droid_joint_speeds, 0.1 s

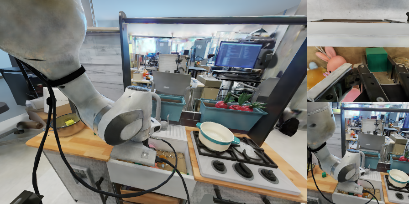R joints -17 73 -3 -85 9 158 -28, 591 -211 99, -1 0 -100, -4 100 0, 29. Camera 328 -305 528, 89 15 -43, 18 -98 5

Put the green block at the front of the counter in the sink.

[-0.02, 0.05, 0.01, 0.07, 0.01, -0.01, 0.00, 1.00]
